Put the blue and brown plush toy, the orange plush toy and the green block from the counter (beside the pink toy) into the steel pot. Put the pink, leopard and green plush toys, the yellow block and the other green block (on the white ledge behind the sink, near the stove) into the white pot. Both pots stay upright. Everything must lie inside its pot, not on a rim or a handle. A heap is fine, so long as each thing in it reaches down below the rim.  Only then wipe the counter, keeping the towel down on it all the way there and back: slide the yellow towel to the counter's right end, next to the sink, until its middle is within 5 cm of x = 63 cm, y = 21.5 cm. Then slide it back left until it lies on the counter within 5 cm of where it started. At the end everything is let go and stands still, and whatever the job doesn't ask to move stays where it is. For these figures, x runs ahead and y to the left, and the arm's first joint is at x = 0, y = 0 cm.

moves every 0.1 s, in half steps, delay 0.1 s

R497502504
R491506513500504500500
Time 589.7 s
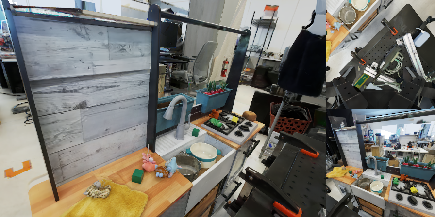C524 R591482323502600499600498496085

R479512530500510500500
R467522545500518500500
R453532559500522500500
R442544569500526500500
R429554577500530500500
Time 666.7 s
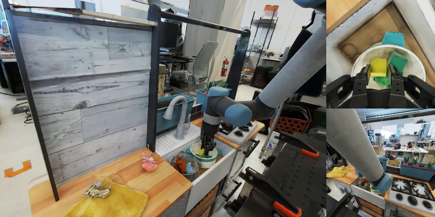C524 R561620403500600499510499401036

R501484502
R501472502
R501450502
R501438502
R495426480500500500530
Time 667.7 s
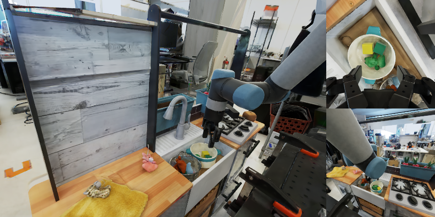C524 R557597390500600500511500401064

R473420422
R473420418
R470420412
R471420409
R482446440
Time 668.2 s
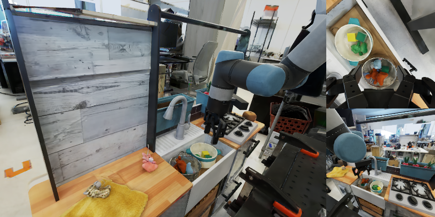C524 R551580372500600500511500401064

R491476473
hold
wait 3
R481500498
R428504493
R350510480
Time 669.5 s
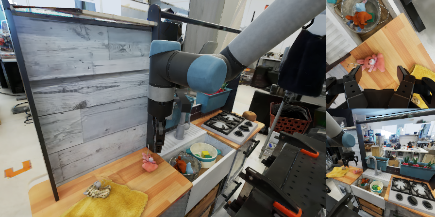C524 R492581350500600500511500401064

R339520372
R310522340
R384518383
R450510444
R488506486
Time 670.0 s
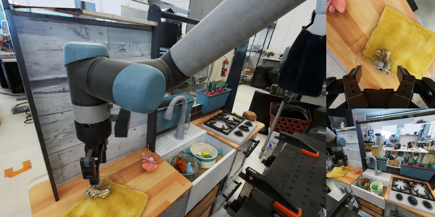C524 R464585326500600500511500401064

hold
hold
hold
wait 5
R500510500
R500520500
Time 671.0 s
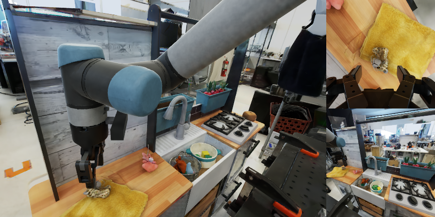C524 R464585325500600500511500401064

R500530500500498500500
R498530501
R498530501500496500500
R498528501
R500530500
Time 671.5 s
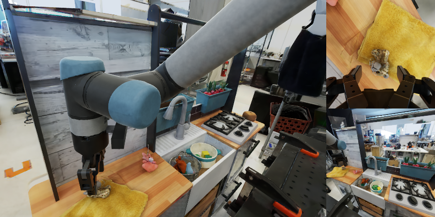C524 R464592325501600500512500401064

R498528501
R498528501
R498528501
R498526501
R498520501
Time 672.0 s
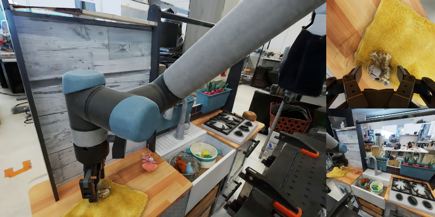C524 R464599325501600500512500401064

R498514501
R500510500
R498504501500498500460
R498500501500498500460
R498498501500498500460
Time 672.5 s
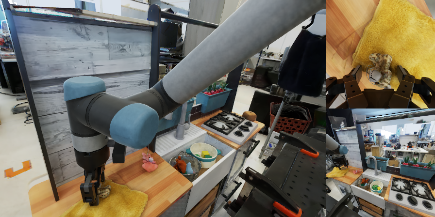C524 R464600326501600500513500401048

R500498500500500500460
R500498500500500500467
R500496500500500500472
R500494500500500500472
R500494500500500500472
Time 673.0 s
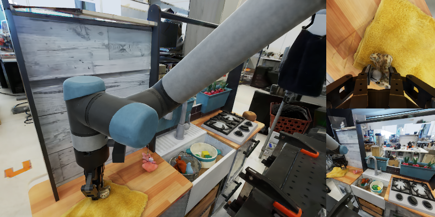C524 R464600325501600500513500401028

R500484500
R500474500
R500462500
R500458500
R521442503501516502490
R545428505501534502490
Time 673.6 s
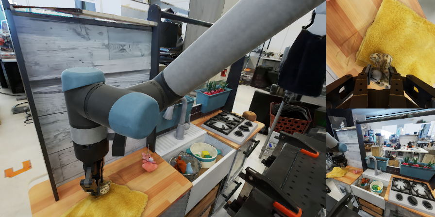C524 R465594325501600500512500401028

R568418507501546502490
R569418508500546500490
R576420509500546500490
R580420509500546500490
R587420509501540502490
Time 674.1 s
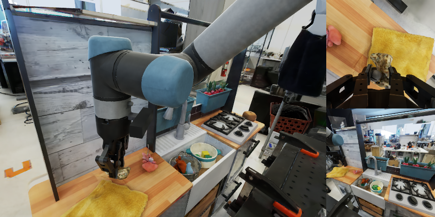C524 R482577327501600500476500403028

R591422509501532502490
R559446507501518502490
R525474506501508502490
R498494501
R498496501
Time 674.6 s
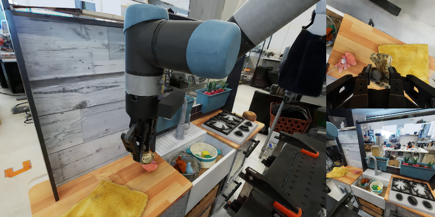C524 R493568328500600500462500407028

hold
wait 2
R510508524
R541540589
R590582674
R647620740
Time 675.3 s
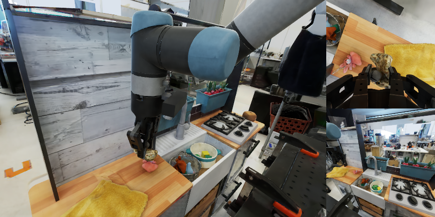C524 R499573342500600500462500407028

R612588668
R641598669
R677610674
R660596653
R655586620
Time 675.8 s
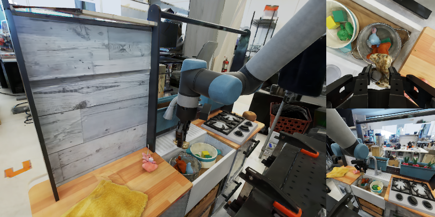C524 R536597384500600500462500408028

R642576593
R649580594
R571538541
R518512509
hold
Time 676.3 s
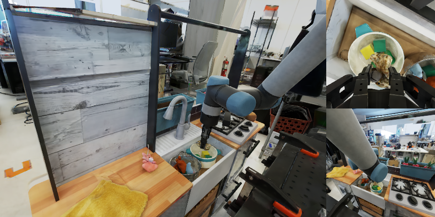C524 R556608398500600500462500408028

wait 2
R500512500
R500520500
R500528500
R500528500
R500528500
